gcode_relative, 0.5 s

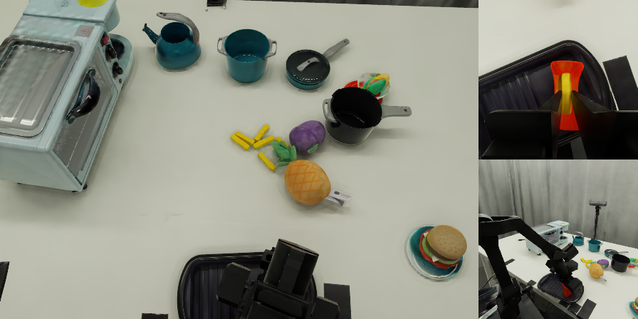R 292 -23 63, 40 -2 -92, -7 -100 0, 11. Camera 149 2 769, 47 15 -87, 30 -95 0

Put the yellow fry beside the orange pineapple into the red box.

G91 G1 X0.1 Y0.4 Z0.5 A0.1 B-0.2 C0.1 S25.5
